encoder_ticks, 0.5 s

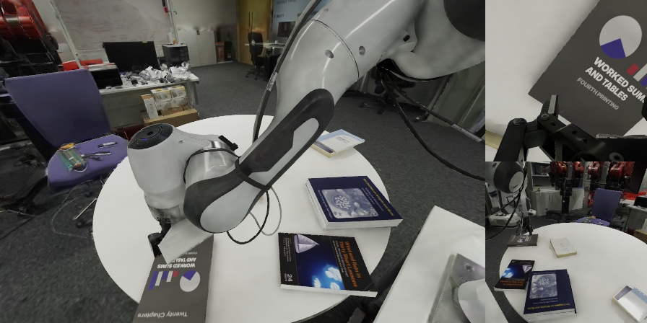R joints 3 50 40 -96 -45 134 64, 548 411 82, 7 1 -100, 1 100 1, 87. Camera 228 464 562, 63 -50 -60, -64 -77 -3
2083,2615,2501,955,1531,3569,2780,87

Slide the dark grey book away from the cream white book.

2248,2808,2542,1265,1490,3449,2349,87
